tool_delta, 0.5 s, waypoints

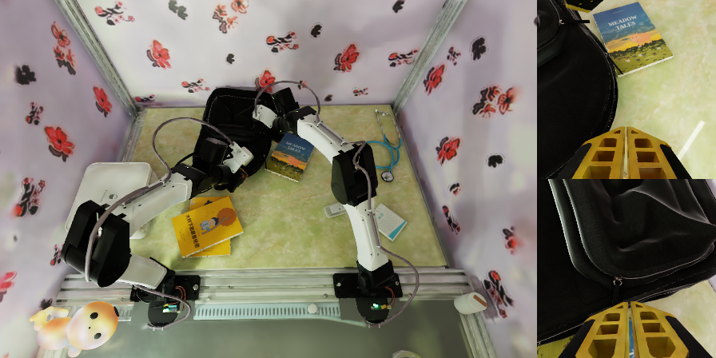R 4 741 649, -42 77 48, 43 -30 85, 0. L -82 725 445, 51 72 47, 68 -1 -73, 0. Camera 846, 0 86 51, 100 0 0

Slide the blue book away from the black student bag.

R469511524502487491500 L499500500500500500500
